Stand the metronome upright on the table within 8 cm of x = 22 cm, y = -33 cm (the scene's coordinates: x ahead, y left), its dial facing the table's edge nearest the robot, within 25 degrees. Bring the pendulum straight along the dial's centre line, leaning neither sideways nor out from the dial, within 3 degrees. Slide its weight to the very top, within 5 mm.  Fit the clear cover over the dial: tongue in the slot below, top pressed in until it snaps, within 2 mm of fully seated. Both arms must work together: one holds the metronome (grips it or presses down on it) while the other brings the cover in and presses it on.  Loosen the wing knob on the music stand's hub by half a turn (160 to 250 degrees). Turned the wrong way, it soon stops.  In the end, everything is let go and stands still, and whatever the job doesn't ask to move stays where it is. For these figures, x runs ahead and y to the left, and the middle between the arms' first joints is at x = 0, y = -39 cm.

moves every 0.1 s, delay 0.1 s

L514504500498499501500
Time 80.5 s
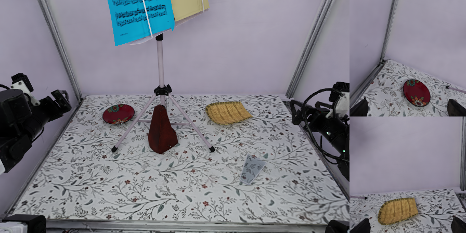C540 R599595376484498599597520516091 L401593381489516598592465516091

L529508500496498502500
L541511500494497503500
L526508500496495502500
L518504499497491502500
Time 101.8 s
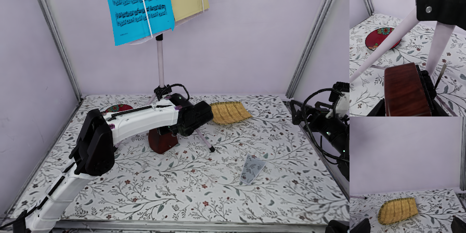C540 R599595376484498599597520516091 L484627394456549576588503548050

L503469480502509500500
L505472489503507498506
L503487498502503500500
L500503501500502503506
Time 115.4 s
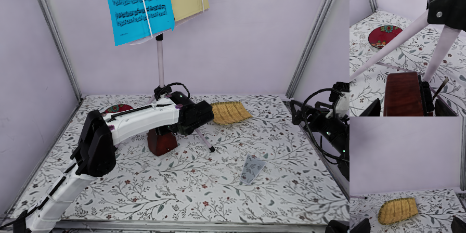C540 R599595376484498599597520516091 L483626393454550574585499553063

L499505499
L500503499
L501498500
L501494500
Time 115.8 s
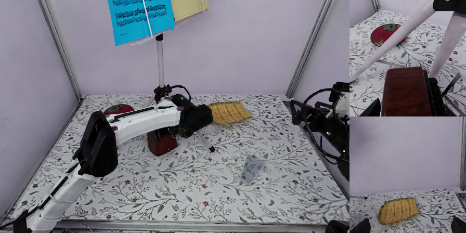C540 R599595376484498599597520516091 L482629393452550572584503554063

L502494501
L502494501
L502494500
L501496500
L500498500
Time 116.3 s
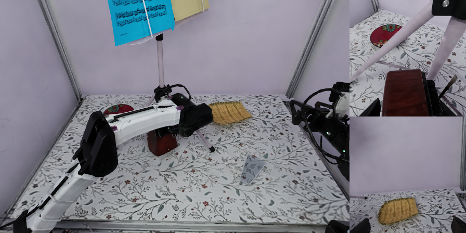C540 R599595376484498599597520516091 L482628393453549573584502554063

hold
hold
hold
hold
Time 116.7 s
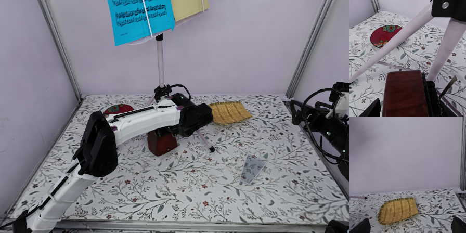C540 R599595376484498599597520516091 L482628393452549573584502554063

hold
hold
hold
hold
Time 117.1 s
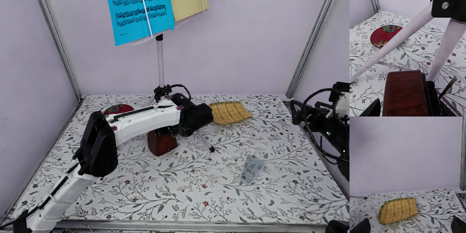C540 R599595376484498599597520516091 L482628393452549573584502554063

hold
hold
hold
hold
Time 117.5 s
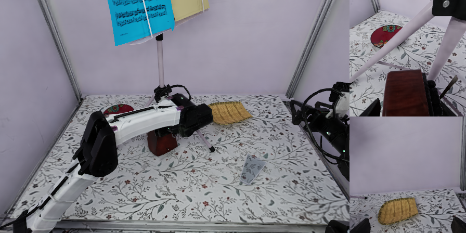C540 R599595376484498599597520516091 L482628393452549573584502554063

L501498500
L501498500
L501498499
L501498500
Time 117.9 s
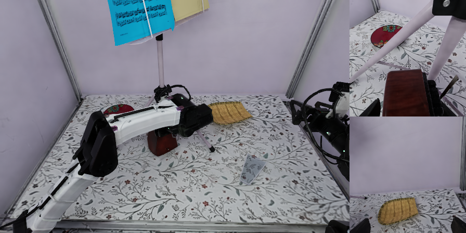C540 R599595376484498599597520516091 L482628393452549573584502554063

L501498500
hold
hold
hold
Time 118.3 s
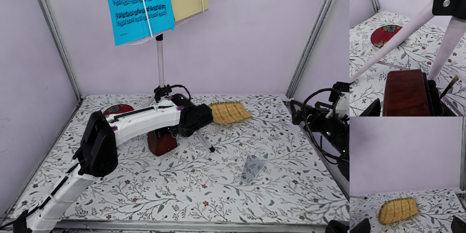C540 R599595376484498599597520516091 L482628393452549573584502554063

hold
hold
hold
hold
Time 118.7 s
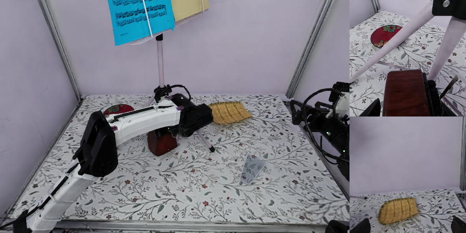C540 R599595376484498599597520516091 L482628393452549573584502554063

hold
hold
hold
hold
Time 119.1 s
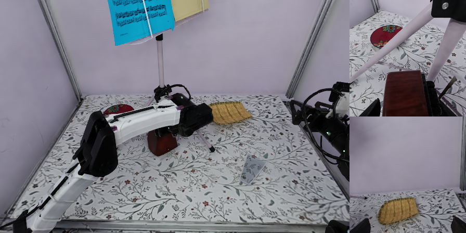C540 R599595376484498599597520516091 L482628393452549573584502554063

hold
hold
hold
hold
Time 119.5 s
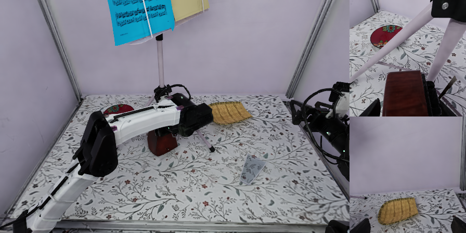C540 R599595376484498599597520516091 L482628393452549573584502554063

hold
hold
hold
hold
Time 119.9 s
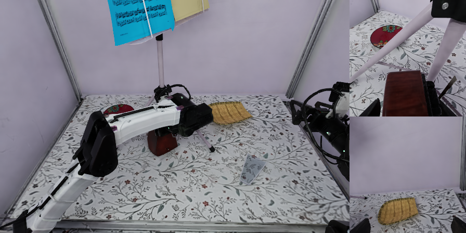C540 R599595376484498599597520516091 L482628393452549573584502554063

hold
hold
hold
hold
